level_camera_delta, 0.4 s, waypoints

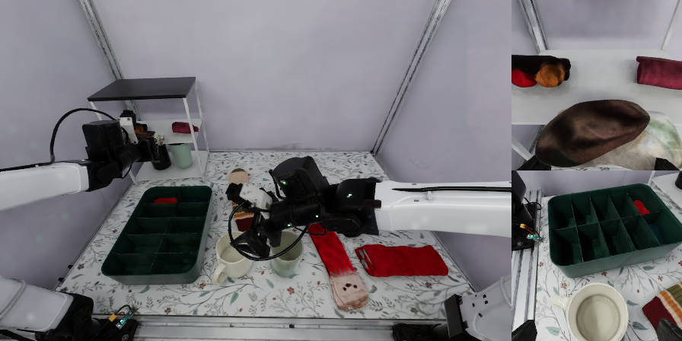R -36 388 267, -81 56 17, 21 1 98, 94. L -371 342 553, -9 29 95, 100 2 9, 71. Camera 580, -1 64 77, 100 1 0

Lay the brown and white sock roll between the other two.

R500500500500500500501 L498506561502502500497
